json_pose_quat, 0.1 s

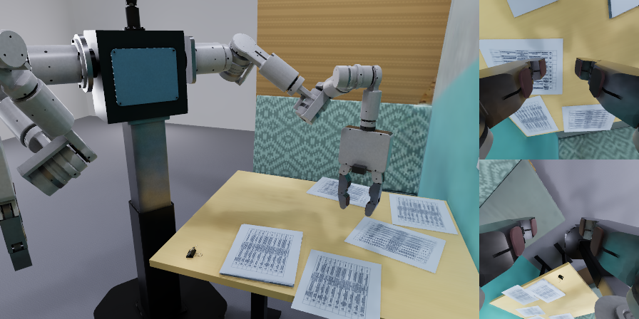R 355 -436 200, 0 2 -100, -100 3 0, 101. L 554 532 106, 0 0 -100, -96 -28 0, 75. Base. Head 16 52. Camera 1200 -400 672, -78 53 -34, 57 83 0
{"right": {"position": [0.355, -0.436, 0.200], "rotation": [0.009, -0.697, 0.717, 0.007], "gripper": 0.101}, "left": {"position": [0.554, 0.532, 0.106], "rotation": [0.003, -0.801, 0.598, 0.000], "gripper": 0.075}, "base": [0.000, 0.000, 0.000], "head": [0.287, 0.899]}

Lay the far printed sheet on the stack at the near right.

{"right": {"rotation": [0.008, -0.697, 0.717, 0.007]}, "left": {"position": [0.556, 0.525, 0.072], "rotation": [0.004, -0.804, 0.595, -0.002], "gripper": 0.057}, "head": [0.286, 0.898]}
